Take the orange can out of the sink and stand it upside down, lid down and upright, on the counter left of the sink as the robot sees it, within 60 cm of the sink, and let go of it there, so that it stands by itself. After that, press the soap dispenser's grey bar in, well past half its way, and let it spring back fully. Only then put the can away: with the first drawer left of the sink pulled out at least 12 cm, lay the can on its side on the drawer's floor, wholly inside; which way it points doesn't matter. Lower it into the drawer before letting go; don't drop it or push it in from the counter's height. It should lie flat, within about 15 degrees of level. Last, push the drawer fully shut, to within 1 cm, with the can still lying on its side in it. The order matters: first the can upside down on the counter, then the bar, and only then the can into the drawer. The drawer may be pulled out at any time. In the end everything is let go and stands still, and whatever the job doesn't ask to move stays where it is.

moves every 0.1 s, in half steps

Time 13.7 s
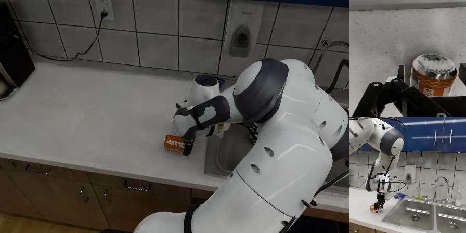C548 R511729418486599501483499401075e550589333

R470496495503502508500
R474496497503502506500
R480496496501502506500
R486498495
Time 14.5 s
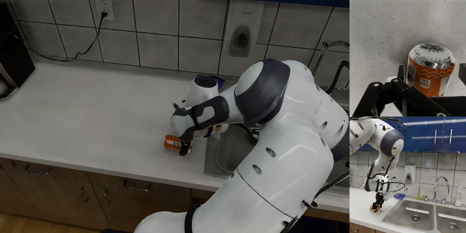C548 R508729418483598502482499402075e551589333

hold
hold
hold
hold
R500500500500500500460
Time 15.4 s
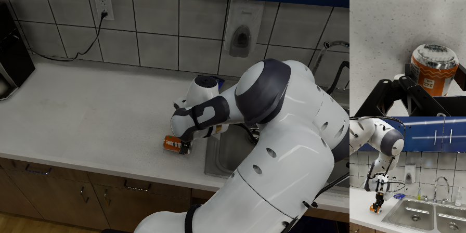C548 R508729418482598502482499402059e551589333

R502498498500500500460
R500482500498500484460
R498466500495500467490
R498452500491500451490
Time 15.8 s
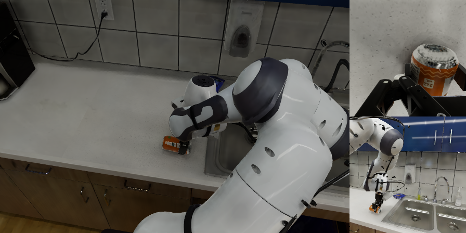C548 R506728417486599501483498402059e548588334

R506442503490500437490
R513436509493500431490
R522434516495502429490
R528438521497502431490
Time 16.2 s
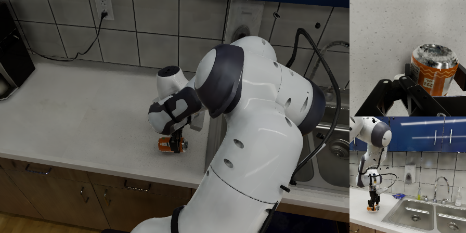C548 R504723415513599493484495401059e533581337

R530444521499502432490
R530448523499502434490
R528450525499502434490
R525452527499502436490
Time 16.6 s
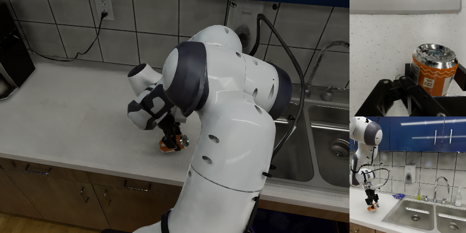C548 R505718414541590488484495401059e520580341

R521456530501502436490
R517464532501502436490
R515474532500502438490
R515482534500502438490
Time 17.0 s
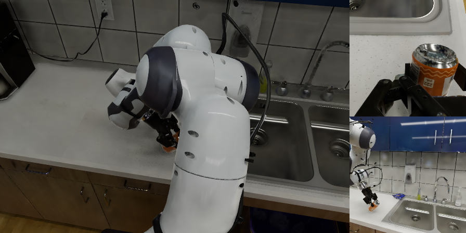C548 R506714413565574485484495401059e509584345

R515486534500502438490
R512486535501502436490
R510486535501502436490
R508484535502502438490
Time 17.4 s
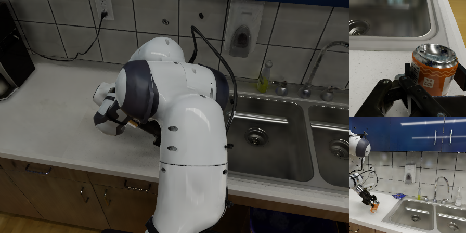C548 R508713413583553482483494402059e498595351

R507484535502502438490
R505486535504500444490
R503486534505500448490
R503490532506500456490
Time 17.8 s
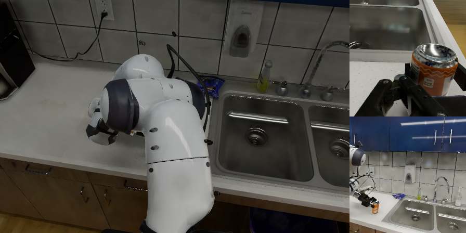C548 R508715413593532481483493402059e489607355

R503490532508500463490
R501496530509500471490
R501502528508500477490
R501500528508500483490
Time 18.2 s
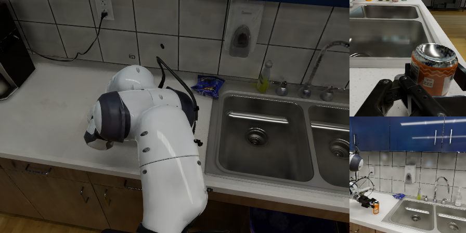C548 R508715414596521481481495402059e484615356

R501500526509498487490
R501500526509498491528
R502500524509496491528
R502500524509496493528
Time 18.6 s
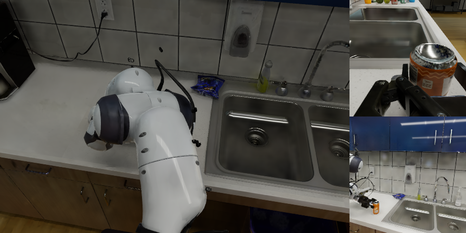C548 R508715415596520480481495402070e484617356

R500498524509496493520
R488456523508498497511
R474414517508498503500
R472378515507500509500
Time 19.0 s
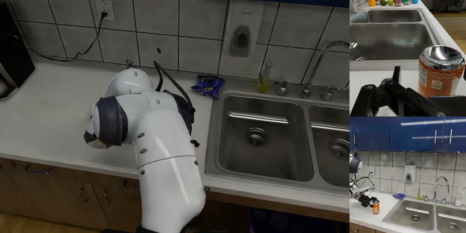C548 R507712418596520482482499402086e483617355

R475354511505500513500
R495344514502500516500
R513350511500502518500
R522394496497502514500
